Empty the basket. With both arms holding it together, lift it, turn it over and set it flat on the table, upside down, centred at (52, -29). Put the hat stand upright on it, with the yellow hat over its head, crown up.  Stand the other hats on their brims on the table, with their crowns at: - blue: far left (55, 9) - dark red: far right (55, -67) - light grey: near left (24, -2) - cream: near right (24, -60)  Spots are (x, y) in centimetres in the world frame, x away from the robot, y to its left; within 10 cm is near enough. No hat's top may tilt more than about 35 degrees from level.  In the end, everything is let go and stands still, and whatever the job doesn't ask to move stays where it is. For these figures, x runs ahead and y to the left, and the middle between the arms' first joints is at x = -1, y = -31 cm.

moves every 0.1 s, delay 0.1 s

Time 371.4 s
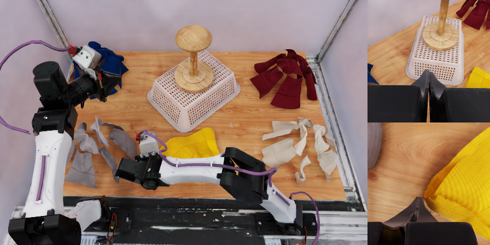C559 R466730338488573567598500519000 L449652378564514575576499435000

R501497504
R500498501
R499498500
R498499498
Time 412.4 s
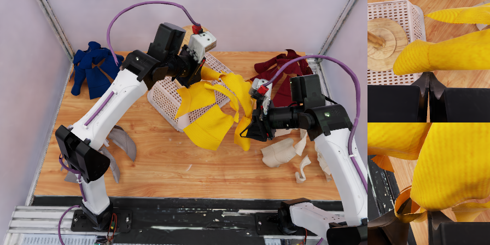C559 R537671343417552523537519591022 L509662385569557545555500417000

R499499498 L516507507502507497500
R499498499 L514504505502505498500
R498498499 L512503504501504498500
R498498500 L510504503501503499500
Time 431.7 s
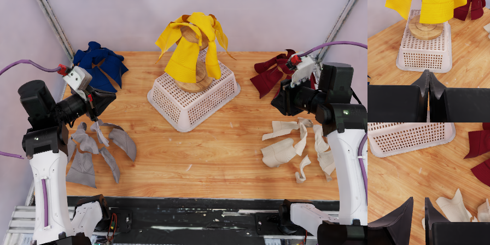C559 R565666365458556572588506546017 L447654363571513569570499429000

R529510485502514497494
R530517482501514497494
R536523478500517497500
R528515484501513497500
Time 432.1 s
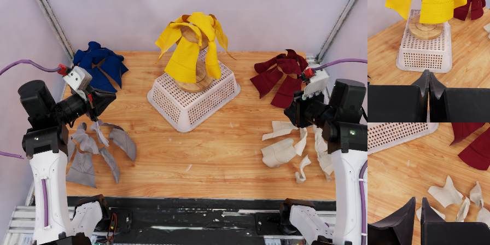C559 R574669358470554578594504534011 L447654363571513569570499429000

R526515484498514497500
R527520483494515498500
R527525483491515499500
R531529478490518500500
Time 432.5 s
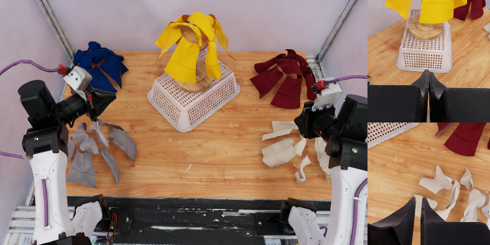C559 R581672353481553583598502521010 L447654363571513569570499429000

R529533476489518500500
R525532477490517500500
R526533475490518500500
R527533474490519500500
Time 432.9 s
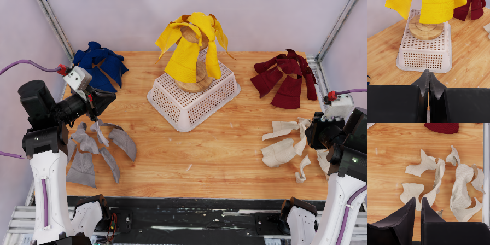C559 R590679346496558581600503503010 L447654363571513569570499429000

R525532476491517501500
R527533474491518501500
R527534474491518501500
R523531476492516500500
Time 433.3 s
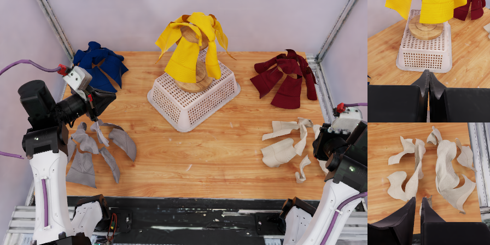C559 R598686340510562578599504484010 L447654363571513569570499429000

R523533476492517500500
R523534476492518500500
R521531479493516500500
R521534484495513499491
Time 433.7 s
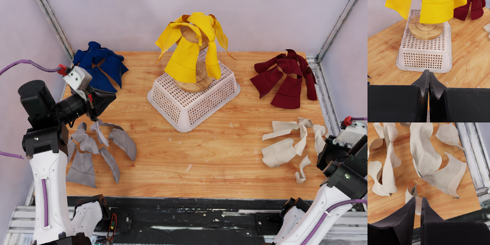C559 R603694333523565572594504467010 L447654363571513569570499429000

R519538489496509498491
R515545495497506498500
R511545500498503497500
R509539505499501496500
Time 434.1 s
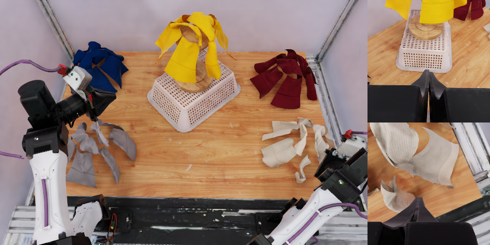C559 R607707328529569567590504457000 L447654363571513569570499429000

R509532506500501495500
R509526507501501496500
R509515506501501496500
R508513505501502497500
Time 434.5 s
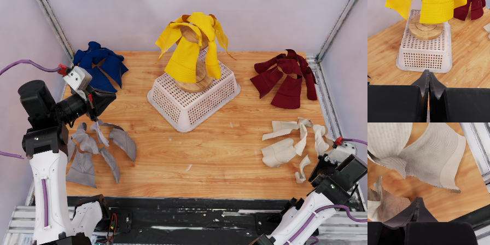C559 R607718329529569567591503458000 L447654363571513569570499429000

R507511504500502497500
R505515503
R504514502
R505512502
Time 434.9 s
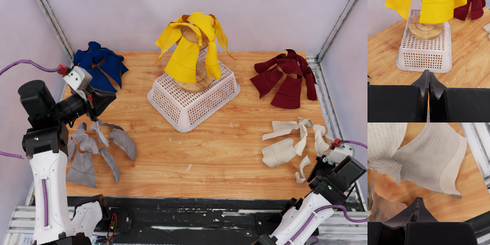C559 R608722330530568567591502458000 L447654363571513569570499429000

R505511502
R504512502
R503513502
R503510501
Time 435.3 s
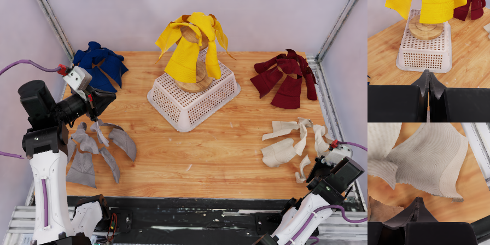C559 R608724331530567568591501458000 L447654363571513569570499429000

R503507500
R503505500
R503505499
R502505499
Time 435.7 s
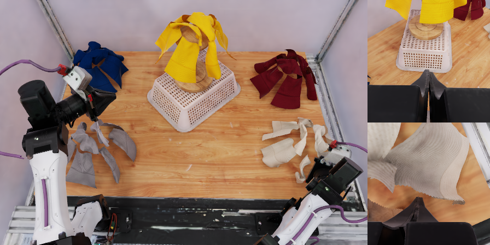C559 R609725331531566568591501458000 L447654363571513569570499429000

R502506499
R501505499
R501504499
hold
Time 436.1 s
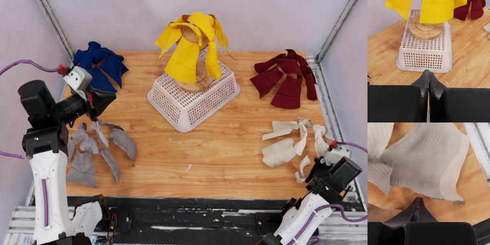C559 R609727331531568566590501457000 L447654363571513569570499429000

hold
hold
hold
hold
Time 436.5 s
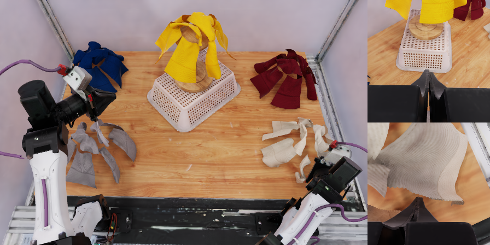C559 R609727331532568566590500456000 L447654363571513569570499429000

R493501498500499500500
R486501496500498500500
R480502495500497500500
R476502492500497501500
R474506491498497503500
R472509490496498505500
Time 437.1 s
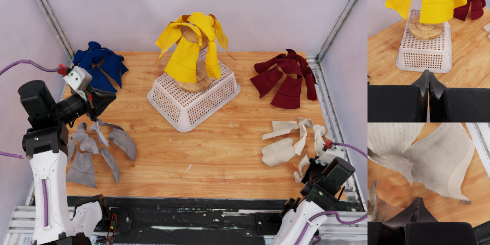C559 R605725332532563571592498460000 L447654363571513569570499429000

R471511491494499505500
R471512490494500505500
R473512489494501505500
R477511488494503504500
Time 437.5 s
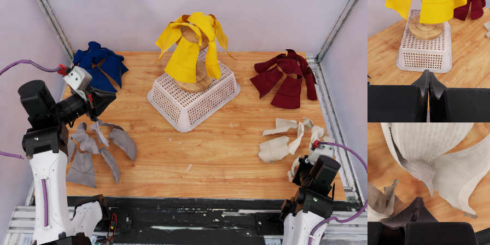C559 R596724333525563574595499468000 L447654363571513569570499429000

R481510488494504503500
R482509489494505502500
R486508488495506501500
R489507488495506501500
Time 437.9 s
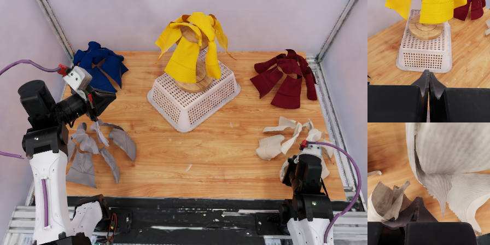C559 R587725333519564574596501474000 L447654363571513569570499429000

R495506488495507500500
R501506488494508499500
R501506488494506499500
R499506489494504499500
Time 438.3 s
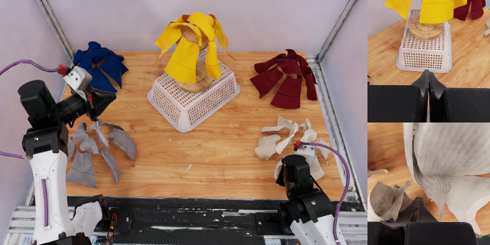C559 R583726333521563575596502471000 L447654363571513569570499429000

R497506489494502499500
R495505489493501499500
R494505489493500500500
R496505489494500500500
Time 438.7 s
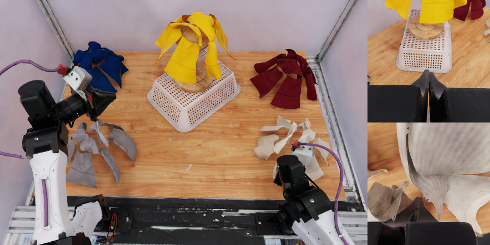C559 R582726333523563574595501469000 L447654363571513569570499429000

R498505489494500501500
R499505489494500501500
R499505489493499501500
R499505489493499500500
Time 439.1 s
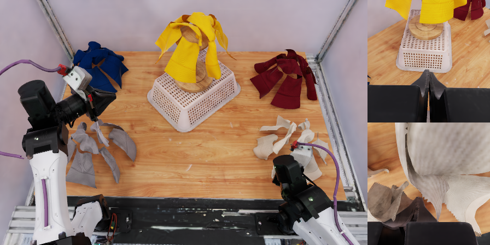C559 R581726333524563574595502468000 L447654363571513569570499429000

R499505489493498500500
R499505490494498500500
R500505491494498499500
R501504493495498499500
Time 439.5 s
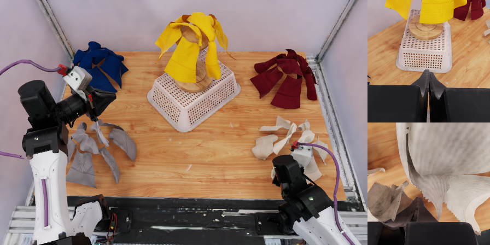C559 R581727332523566572595501469000 L447654363571513569570499429000

R502498499
R502494504503501499500
R502492507505502499500
R502492507505502500500
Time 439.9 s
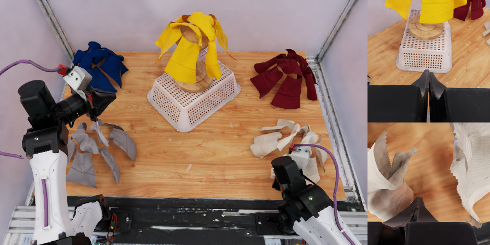C559 R580729329521570568596499471000 L447654363571513569570499429000

R502492507505502499500
R502493507505502499500
R502494506504502499500
R501495505503501500500
R500497503
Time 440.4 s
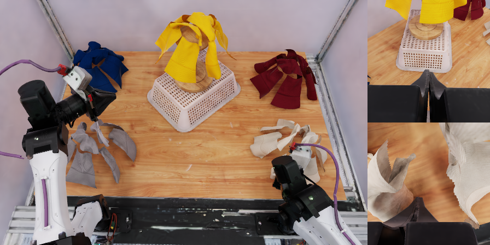C559 R581728330522568569595499470000 L447654363571513569570499429000

R500499502
hold
hold
hold
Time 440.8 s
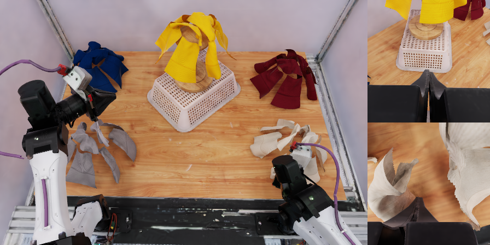C559 R580727331522567571595501470000 L447654363571513569570499429000

R500501499
R500502499
R499502499
R499501499
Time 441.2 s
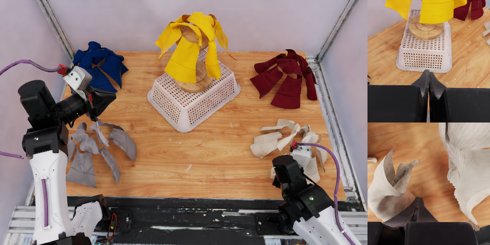C559 R581727331522567571595500470000 L447654363571513569570499429000

R499502499
R499501499
R506496496
R513491492
R514476492500498500500
R509465491500493499500
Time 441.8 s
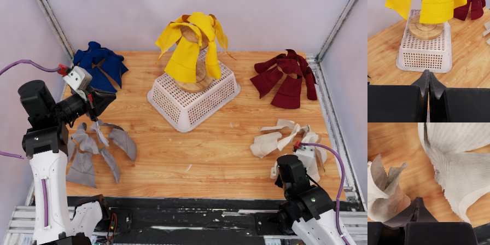C559 R584725331525566571594502466000 L447654363571513569570499429000

R500456492498488498500
R495453494498486498500
R494452494497486498500
R494454495496487499500
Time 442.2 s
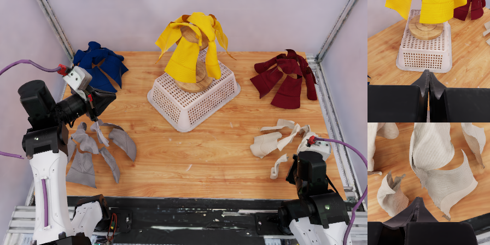C559 R586708331523561576595502470000 L447654363571513569570499429000

R491455498497486499500
R487455501498484500500
R479455506501479500500
R476455510503476500500
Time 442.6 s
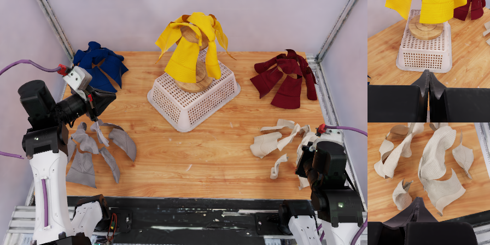C559 R586690331517558579598501478000 L447654363571513569570499429000

R473456514505474500500
R471455517507473501500
R468454519508471501500
R467452521510471501500
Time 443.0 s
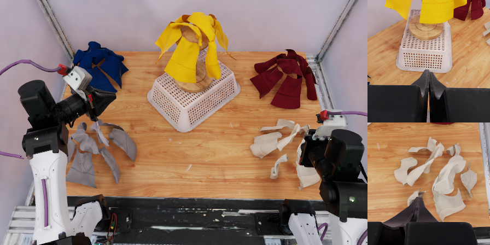C559 R581676335502553585600500497000 L447654363571513569570499429000

R473465516508477501500
R479478510506484501500
R486491504504490501500
R491494502503494501500
